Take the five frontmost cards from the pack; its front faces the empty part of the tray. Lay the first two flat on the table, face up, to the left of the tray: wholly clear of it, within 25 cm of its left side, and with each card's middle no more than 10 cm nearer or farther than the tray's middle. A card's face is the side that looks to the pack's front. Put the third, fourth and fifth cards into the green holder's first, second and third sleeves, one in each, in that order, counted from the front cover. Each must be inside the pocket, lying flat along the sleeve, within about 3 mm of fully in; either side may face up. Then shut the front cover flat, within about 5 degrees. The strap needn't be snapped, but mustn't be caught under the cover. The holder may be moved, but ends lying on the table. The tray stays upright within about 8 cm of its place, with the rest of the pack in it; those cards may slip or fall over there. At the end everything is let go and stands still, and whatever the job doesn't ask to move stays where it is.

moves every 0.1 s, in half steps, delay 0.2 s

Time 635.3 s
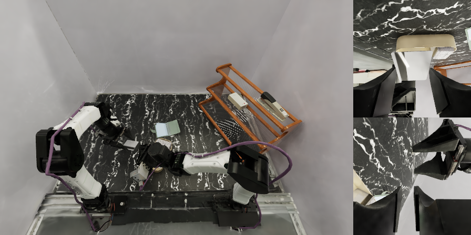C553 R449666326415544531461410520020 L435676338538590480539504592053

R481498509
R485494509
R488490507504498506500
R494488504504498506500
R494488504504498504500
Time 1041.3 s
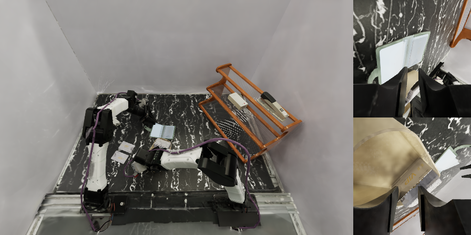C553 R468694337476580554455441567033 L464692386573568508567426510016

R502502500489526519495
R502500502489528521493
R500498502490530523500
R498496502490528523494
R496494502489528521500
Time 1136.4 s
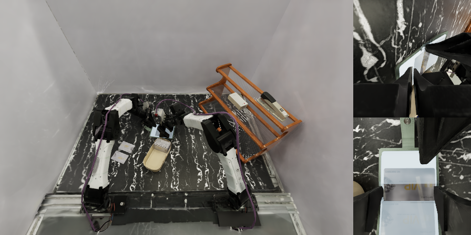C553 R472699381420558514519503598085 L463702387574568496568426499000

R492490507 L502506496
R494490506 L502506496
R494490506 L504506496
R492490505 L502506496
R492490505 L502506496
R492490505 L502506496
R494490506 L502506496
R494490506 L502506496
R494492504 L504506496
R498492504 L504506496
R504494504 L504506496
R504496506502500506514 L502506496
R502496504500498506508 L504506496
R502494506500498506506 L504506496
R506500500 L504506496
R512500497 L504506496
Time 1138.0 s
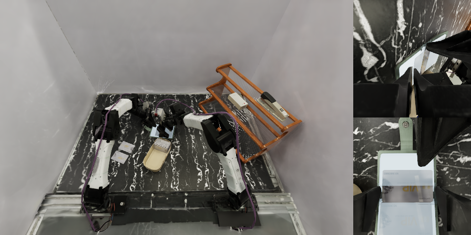C553 R471699382419557515519501598092 L463702387574567496567426499000

R518500497 L504506496
R524500496 L502506496
R530500494 L502506496
R530500494 L504506496
R530502494 L504506496
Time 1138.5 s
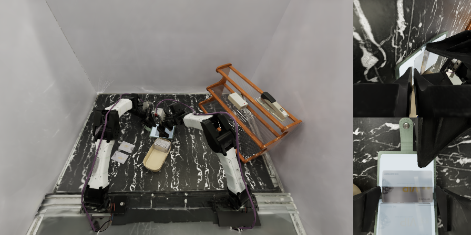C553 R471699382418556514518500598092 L463702387574567496567426499000

R530502494494502500500 L504506496
R530502494494504500500 L504506496
R530502494494504500500 L502506496
R530502494494504498500 L502506496
R528502492494504498500 L504506496
R526502494494504494500 L504506496
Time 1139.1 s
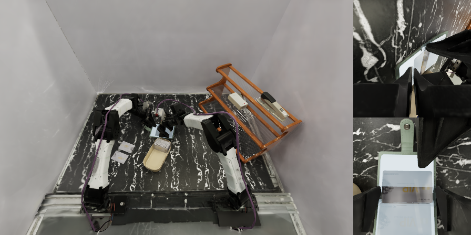C553 R471698382417554514516500599092 L463702387574567496567426499000

R522500494494504494500 L504506496
R514498493496504494500 L502506496
R510500493496502494500 L502506496
R505500492 L502506496
R501502492 L502506496
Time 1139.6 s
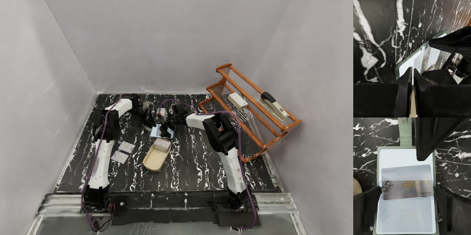C553 R474699382417554514518501598092 L463702387574567497567426499000

R497502492 L504506496
R495502492 L502506496
R496502494 L502506496
R494500494 L502506496
R494500494 L502506496
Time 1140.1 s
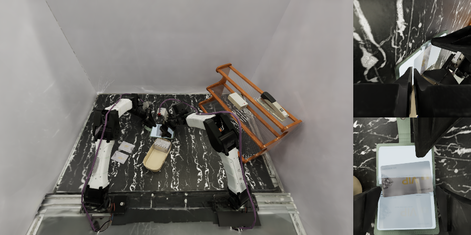C553 R475699382419556515519501598092 L463702387574567497567426499000

R492498495 L502506496
R492498497 L504506496
R492498497 L502506496
R490498495 L502506496
R488498495 L504506496
R487498493500498502495 L504506496
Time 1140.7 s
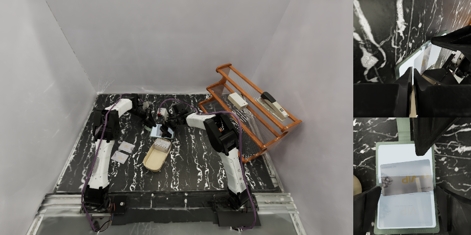C553 R476699382419557515520502598092 L463702387574567497567426499000

R488498495500498504495 L502506496
R490498497500498504494 L502506496
R492498501500500502494 L502506496
R490498501502500502494 L502506496
R490496501502500502495 L502506496
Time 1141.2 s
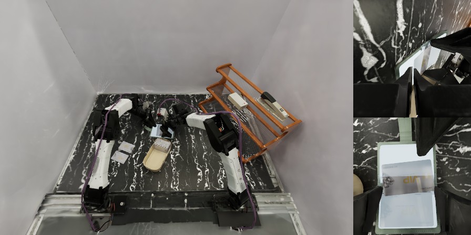C553 R475699382419557514519503598087 L463702387574567497567426499000

R492496503502500502495 L504506496
R492496503502500502495 L504506496
R492496503502500502507 L502506496
R492496503 L502506496
R492496503 L504506496
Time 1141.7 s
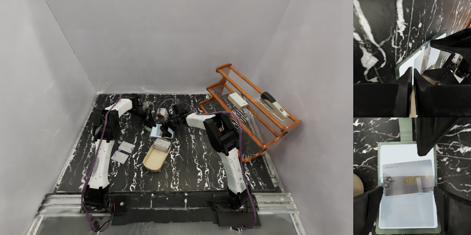C553 R475699382419557514519503598085 L463702387574567497567426499000

R492498503 L502506496
R494498502 L502506496
R494496502 L502506496
R494498502 L502506496
R494498502 L504506496
R494496502 L504506496
R494496502 L502506496
R496496502 L504506496
R496496502 L502506496
R496498502 L502506496
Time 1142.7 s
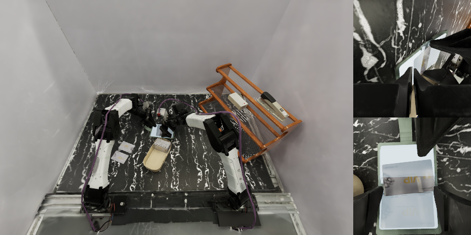C553 R475699382419557515520503598085 L463702387574567497567426499000

R496496502 L504506496
R498496504 L504506496
R498498502 L502506496
R498498502 L502506496
R498498502 L502506496
R498498502 L504506496
R498498502 L502506496
R498498502 L502506496
R496498502500502502500 L502506496
R494496500500506502500 L504506496
R490496501502510502500 L504506496
R488496501502512502500 L504506496
R490498501502512502500 L502506496
R494502498500510500500 L502506496
R496504498500508498500 L504506496
R496504500500508498500 L504506496
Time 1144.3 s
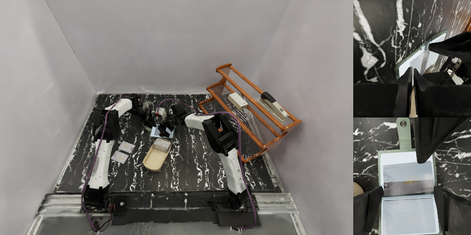C553 R472698382419555517522502597086 L463702387574567497567426499000

R498504500500506496500 L504506494
R500504500500506496500 L502506496
R500504500500506496500 L502508496
R500504500500506496500 L504506496
R500504500500506498500 L504506496
R500504500500506498500 L502506496
R500504500500506498500 L504506496
L504506496
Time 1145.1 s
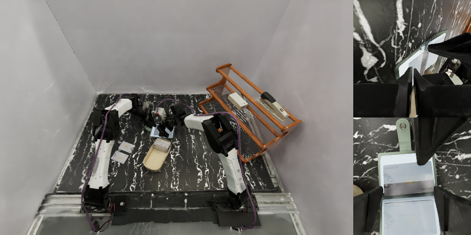C553 R472698382419555519524502597085 L463702387574567497567426499000

R502504500 L504506496
R504502500 L504506496
R504502500 L504506496
R504502500 L504506496
R504502500 L504506496
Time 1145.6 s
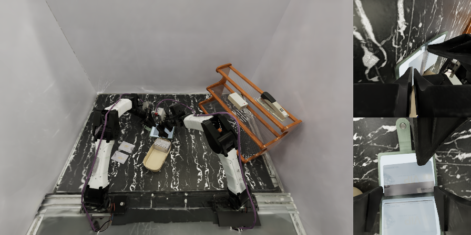C553 R471698382419556520526503597085 L463702387574567497567426499000

R504500500 L504506496
R504500500 L504506496
R506500500500498498514 L504506496
R506500500500498498505 L504506494
R506498500500498498506 L504506494
